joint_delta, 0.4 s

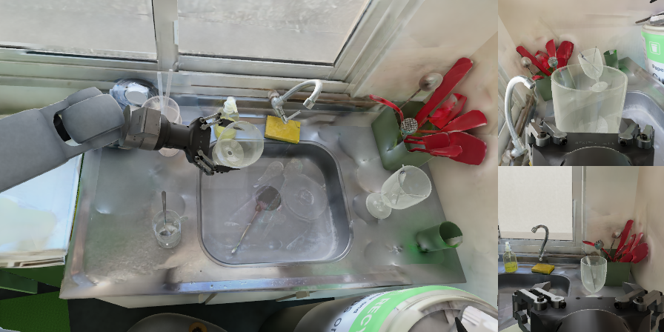R joints -122 53 120 120 65 -34 -55, 303 -453 273, 89 37 -27, 38 -92 1, 103. L joints 133 21 -105 -109 -65 6 36, 498 60 224, 33 -86 -40, -92 -20 -34, 85. Camera 142 59 863, 45 -4 -89, 26 -95 18

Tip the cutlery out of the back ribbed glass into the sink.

L482406497480470525563481
